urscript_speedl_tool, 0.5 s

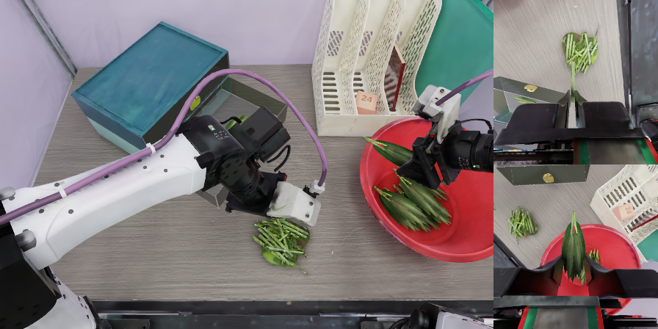R 297 508 299, -54 67 51, 64 -6 76, 43. L 9 567 232, 41 91 -5, -35 11 -93, 6. Camera 707, -1 86 50, 100 2 0

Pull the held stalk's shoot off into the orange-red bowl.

speedl(in_tool([-0.056, 0.080, -0.040, -0.16, -0.14, 0.30]), a=5) # right
rq_move(148) # right
speedl(in_tool([0.013, 0.021, 0.047, -0.12, 0.01, 0.08]), a=5) # left
rq_move(251) # left
